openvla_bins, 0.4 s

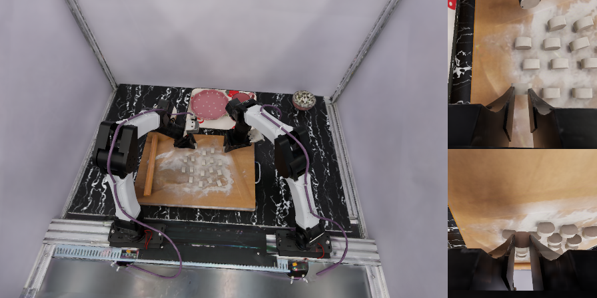R 14 -2 1012, -16 56 82, 20 83 -53, 19. L -128 -19 1012, 80 34 49, -5 86 -51, 18. Camera 934, 2 -51 -86

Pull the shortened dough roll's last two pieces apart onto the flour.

123 135 138 129 128 129 0 128 134 137 127 127 128 0
